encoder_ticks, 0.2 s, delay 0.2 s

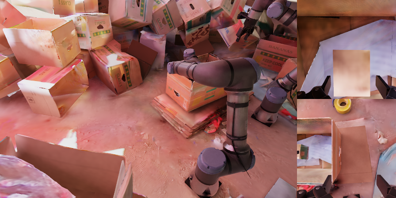R joints -77 -68 -90 -103 88 24, 370 -447 469, 17 0 -99, -19 -98 -4, 88. L joints -118 -114 -88 -64 79 -15, 489 -81 150, -5 -19 -98, -23 -95 19, 87. Camera -163 911 940, 59 -52 -62, -65 -76 0
1170,1274,1029,875,3049,2316,88,705,746,1042,1315,2951,1878,87

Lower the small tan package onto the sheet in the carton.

1170,1274,1029,875,3049,2316,88,684,790,1187,1112,3005,1859,87
